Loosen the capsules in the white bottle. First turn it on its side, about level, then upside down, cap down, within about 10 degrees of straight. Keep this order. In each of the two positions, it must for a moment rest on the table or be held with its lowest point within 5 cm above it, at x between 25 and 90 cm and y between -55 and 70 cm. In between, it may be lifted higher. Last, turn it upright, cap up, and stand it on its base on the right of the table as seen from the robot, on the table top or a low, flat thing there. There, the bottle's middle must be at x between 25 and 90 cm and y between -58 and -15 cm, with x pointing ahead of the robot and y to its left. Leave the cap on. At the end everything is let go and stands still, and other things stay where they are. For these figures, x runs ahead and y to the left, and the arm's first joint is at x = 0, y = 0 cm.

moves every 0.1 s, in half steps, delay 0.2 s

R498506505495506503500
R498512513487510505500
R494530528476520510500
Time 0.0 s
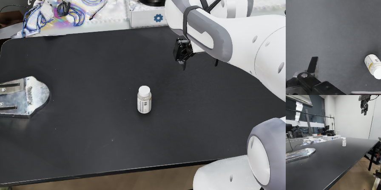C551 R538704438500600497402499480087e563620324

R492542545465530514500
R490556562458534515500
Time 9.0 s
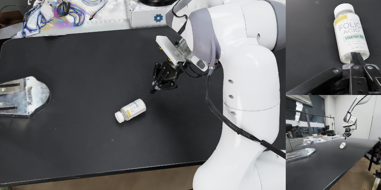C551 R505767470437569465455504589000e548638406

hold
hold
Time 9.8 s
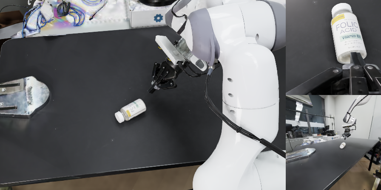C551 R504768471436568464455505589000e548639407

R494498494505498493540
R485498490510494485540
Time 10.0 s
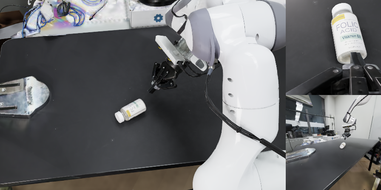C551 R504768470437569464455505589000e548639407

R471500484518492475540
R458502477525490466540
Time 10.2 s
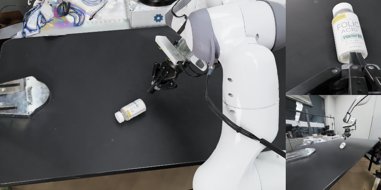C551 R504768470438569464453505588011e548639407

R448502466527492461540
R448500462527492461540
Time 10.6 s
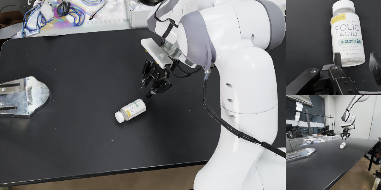C551 R496769468454583469447502584052e541635400

R488500477519500476531
R491502480517500477522
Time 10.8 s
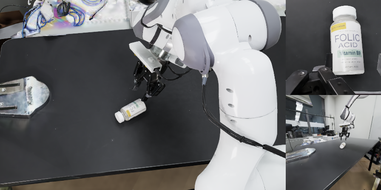C551 R493769466458586471445502584065e540633398

R487502480517500480513
R488502481515500481505
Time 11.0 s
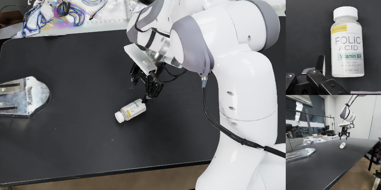C551 R493770465463589474444502583083e538632396

R492504484515500481500
R494506485515500481500
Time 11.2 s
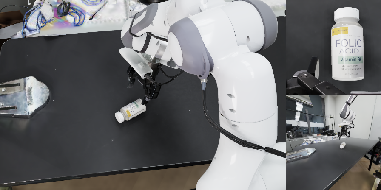C551 R491770465468591476443501582087e537632394

R494508485516500483500
R498504488511500487500
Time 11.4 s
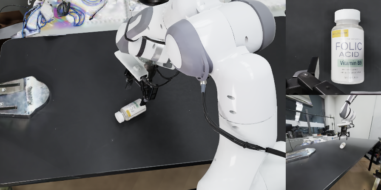C551 R490771464472593478442502581087e536631393

R502500490509502491500
R506496494506504494500
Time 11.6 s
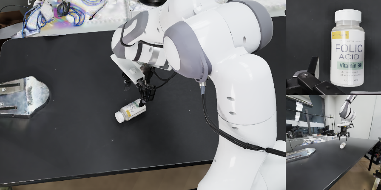C551 R489772463475595480441502581087e535631393

R510494497505506497500
R509494495505506497500
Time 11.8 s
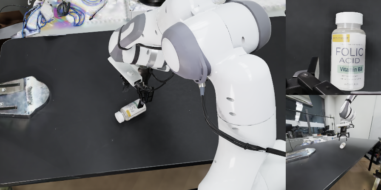C551 R489772463477595480440502580087e534631392

R509494495505504497500
R505494493
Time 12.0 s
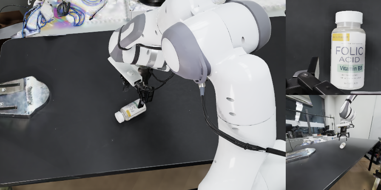C551 R489772463477595481441502581087e534631392

R501494493
R500496496
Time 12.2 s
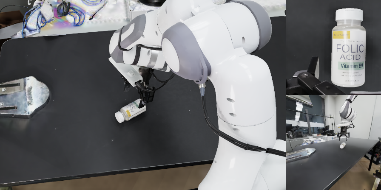C551 R490772463477596482442501581087e534631391

hold
hold
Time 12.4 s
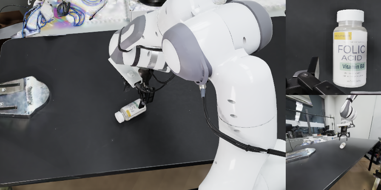C551 R489772462477596483442501581087e535630390

hold
hold
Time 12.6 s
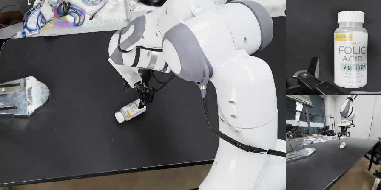C551 R490771462477596483442501582087e535630390

hold
hold
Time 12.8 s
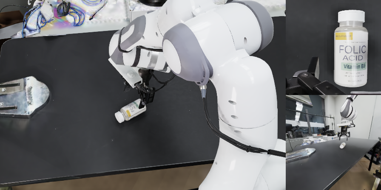C551 R490772462478596483442501582087e535630390

hold
hold
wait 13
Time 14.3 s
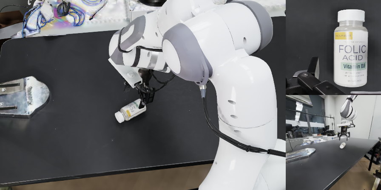C551 R490772462478596483442501582087e534630390

hold
hold
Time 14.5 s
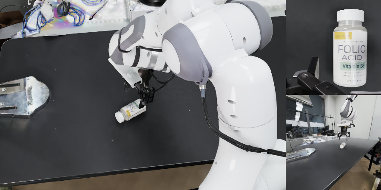C551 R489772462478596483442501581087e534630391

R496506493
R493514488
R492538484
R492558484503502501500
R493578488
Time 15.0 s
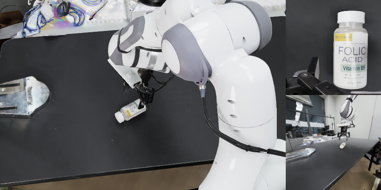C551 R489774461478596483441501581087e533631391

R494588489
R498576492
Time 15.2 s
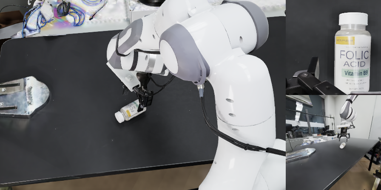C551 R488778461479596483442501581087e532633393

R499558498
R497532504
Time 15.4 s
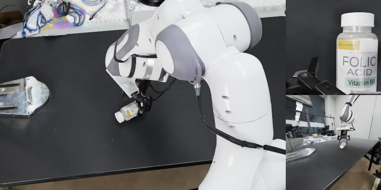C551 R488784459479596483442502581087e531635396

R495512507
R495500507503502505460
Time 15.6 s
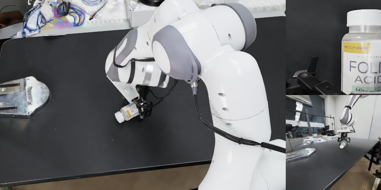C551 R489788459480596483442502581087e529637398

R494496506503502505460
R496498502502500504460
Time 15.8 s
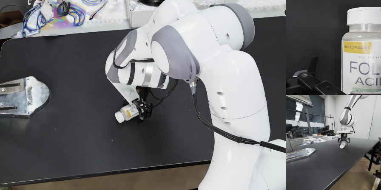C551 R488789460479596483442502582085e529638398

R500498500501500502460
R501498497501500502460
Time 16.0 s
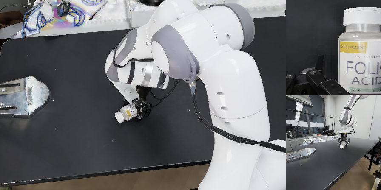C551 R488788460478596484443500582065e529638398

R501498497500500500460
R503498496500500500460
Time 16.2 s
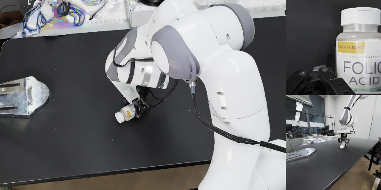C551 R488788460477596484443500582050e529638398

R503498496500500500460
R505478497501502493460
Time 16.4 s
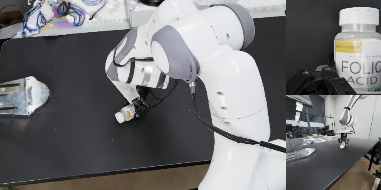C551 R488788460477596484443500582050e529638398

R506460499504504486490
R521444505507508471490
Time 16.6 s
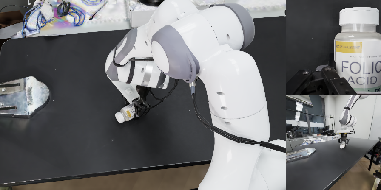C551 R488788460477596484443500582050e529637398

R536432508512514458490
R558432512513516452490
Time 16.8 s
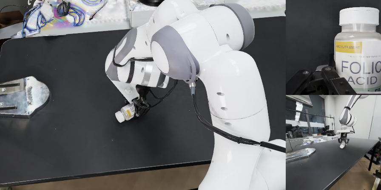C551 R488786462480597486443500582050e528637396

R575436513512518451490
R567452507509516461490
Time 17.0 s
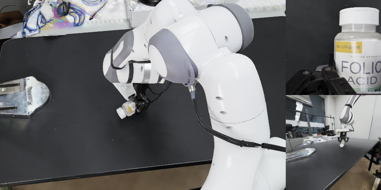C551 R491782464491599491445503584050e527635393

R580462514508514464490
R587468520508514464490
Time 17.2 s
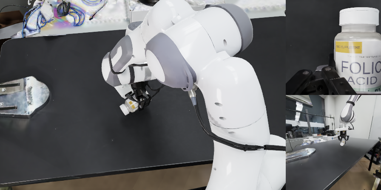C551 R495779466501600494449505586050e526633390

R597470526509514461490
R599470529509514461490
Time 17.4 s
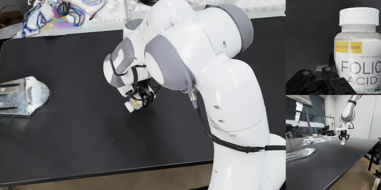C551 R501777468508600497451507587050e526633388

R598470532509514461490
R598472536511514460490
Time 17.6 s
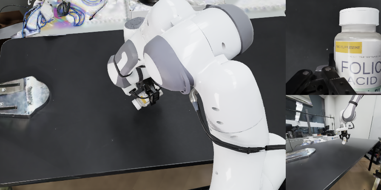C551 R508776470516599499454509588050e525632388

R571478528509512470490
R571480532510512468490
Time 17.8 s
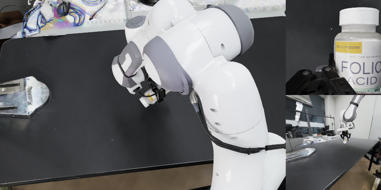C551 R515774472523597500457510590050e525632387

R574480538512512462490
R579478542513512459490
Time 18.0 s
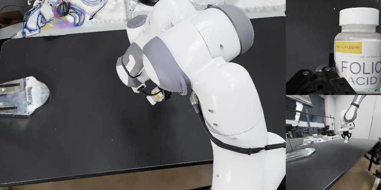C551 R520774474528596501460511591050e525633387

R586476547515514456490
R591474552515514451490
